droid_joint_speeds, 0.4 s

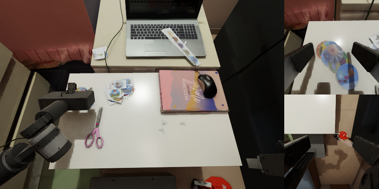R joints 157 -59 57 113 86 -137 -109, 295 -413 142, 0 1 -100, -1 -100 -1, 86. L joints -120 -92 145 -89 11 84 -56, 588 208 31, 67 1 -74, 1 -100 0, 77. Camera 313 -39 599, 41 -3 -91, -2 -100 2

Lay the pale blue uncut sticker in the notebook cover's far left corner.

[0.00, 0.00, 0.00, 0.00, 0.00, 0.00, 0.00, 0.00, -0.10, 0.12, -0.05, -0.74, -0.15, 0.70, 0.14, 0.00]
